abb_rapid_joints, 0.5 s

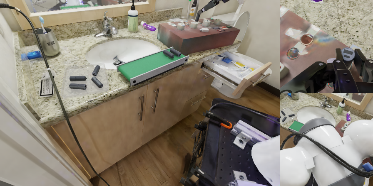R joints -74 39 6 -82 51 128 82, 684 401 149, 1 72 -69, 100 -6 -4, 22. Camera -309 314 354, 65 30 -70, 45 -89 4
MoveAbsJ [-73.8,38.7,5.8,-82.5,51.2,127.5,82.4], vmax, fine, tool0;
g_MoveTo 22.0;

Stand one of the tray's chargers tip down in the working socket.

MoveAbsJ [-73.6,40.1,5.9,-83.2,52.5,129.5,80.1], vmax, fine, tool0;
g_MoveTo 0.0;
